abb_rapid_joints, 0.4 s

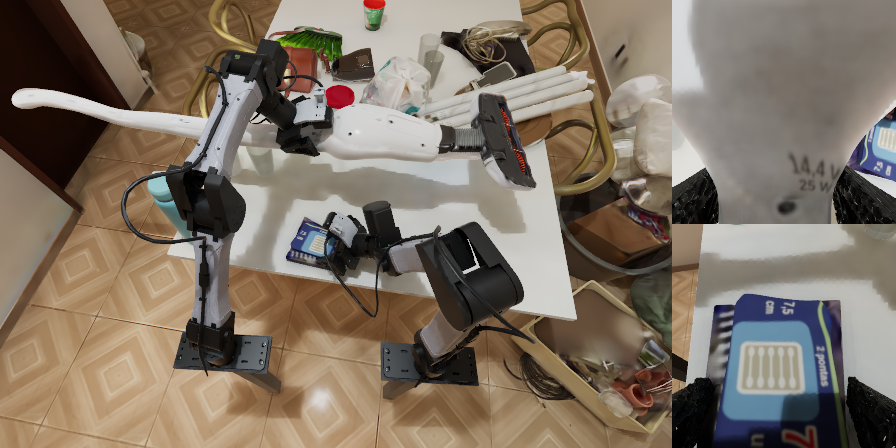R joints 26 93 28 21 -36 -28, 266 8 38, 27 78 -57, 94 -34 -1, 93. L joints -12 128 141 -87 33 78, 437 44 229, 10 -58 -81, -99 5 -16, 68. Camera -138 -39 838, 50 3 -86, 5 -100 -1
T_ROB_R: MoveAbsJ [26.5,92.6,27.9,21.0,-35.9,-28.2], vmax, fine, tool0;
T_ROB_R: g_MoveTo 92.9;
T_ROB_L: MoveAbsJ [-12.4,127.8,140.6,-86.6,33.2,78.3], vmax, fine, tool0;
T_ROB_L: g_MoveTo 68.4;

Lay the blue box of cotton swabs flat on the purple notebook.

T_ROB_R: MoveAbsJ [24.0,78.9,29.5,3.5,-36.9,-30.9], vmax, fine, tool0;
T_ROB_R: g_MoveTo 93.6;
T_ROB_L: MoveAbsJ [-12.9,126.2,128.5,-79.7,37.7,79.2], vmax, fine, tool0;
T_ROB_L: g_MoveTo 27.1;
